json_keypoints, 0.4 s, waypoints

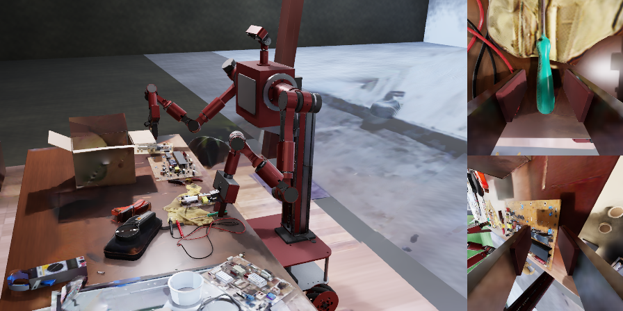R 535 -289 108, 11 64 -76, 0 -77 -64, 32. L 450 511 22, 27 0 -96, -3 -100 0, 43. Base. Head 0 47. Camera 973 2049 851, -33 -88 -34, -93 36 0
{"right": {"points": [522.2, -366.1, 199.5, 535.0, -269.3, 125.0, 535.2, -309.3, 91.4]}, "left": {"points": [417.5, 511.0, 137.2, 449.5, 479.1, 21.7, 451.3, 541.9, 21.9]}, "base": [0.0, 0.0, 0.000], "head": [0.000, 0.821]}

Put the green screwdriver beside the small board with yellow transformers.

{"right": {"points": [522.3, -366.0, 199.5, 535.1, -269.7, 124.6, 535.4, -308.6, 91.9]}, "left": {"points": [416.8, 510.7, 147.1, 447.7, 479.3, 31.3, 449.8, 541.0, 31.5]}, "head": [0.000, 0.819]}
